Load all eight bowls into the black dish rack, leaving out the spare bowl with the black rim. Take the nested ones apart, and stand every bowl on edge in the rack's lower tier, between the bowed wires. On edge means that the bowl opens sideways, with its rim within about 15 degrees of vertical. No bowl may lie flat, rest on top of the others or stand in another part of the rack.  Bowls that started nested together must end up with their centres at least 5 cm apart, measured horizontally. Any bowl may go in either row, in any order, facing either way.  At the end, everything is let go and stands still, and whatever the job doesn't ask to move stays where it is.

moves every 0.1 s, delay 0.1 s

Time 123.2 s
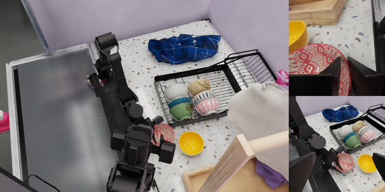C556 R506680335525549583596499471083 L514757355555552434417523449007

L499500500500501500495
L500500500500500500495
L500500500500500500495
L500496500
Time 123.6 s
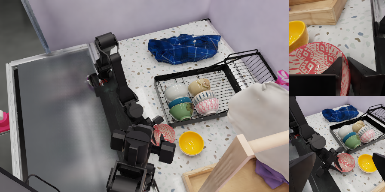C556 R506680335525549583596499471083 L514757355554552434417523450005

L499493500
L499487500
L501481500
L501472499
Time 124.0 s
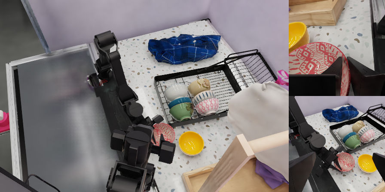C556 R506680335525549583596499471083 L513755355554553434416523450005

L500468500
L499457501
L499449501
L500445501
